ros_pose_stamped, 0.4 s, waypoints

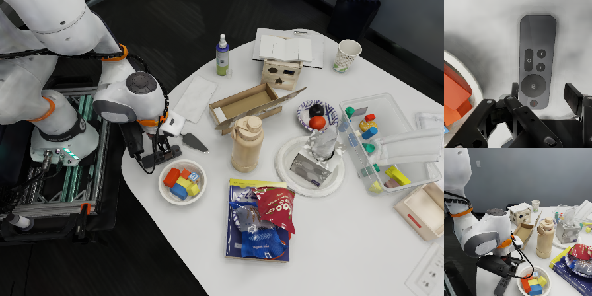R 295 -40 47, -2 0 -100, -37 93 1, 61. Camera 468 -508 918, 3 46 -88, 100 -6 0
pose: {position: {x: 0.2954, y: -0.0403, z: 0.0465}, orientation: {x: 0.187, y: -0.982, z: -0.004, w: 0.012}}
gripper: {position: 0.0607}

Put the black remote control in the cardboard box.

pose: {position: {x: 0.2968, y: -0.0400, z: 0.0077}, orientation: {x: 0.189, y: -0.982, z: -0.003, w: 0.001}}
gripper: {position: 0.0604}
